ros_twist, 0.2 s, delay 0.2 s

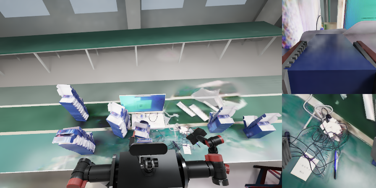R 316 -411 325, 59 -1 -81, 46 -81 35, 70. L 418 114 105, 98 -19 -5, 5 -1 100, 38. Camera -94 25 1356, 66 0 -75, -3 -100 -3

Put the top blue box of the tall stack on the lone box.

right_twist: {linear: {x: 0.000, y: 0.000, z: 0.000}, angular: {x: 0.00, y: 0.00, z: 0.00}}
right_gripper: {position: 0.070}
left_twist: {linear: {x: -0.007, y: -0.002, z: -0.026}, angular: {x: 0.02, y: 0.01, z: 0.00}}
left_gripper: {position: 0.032}
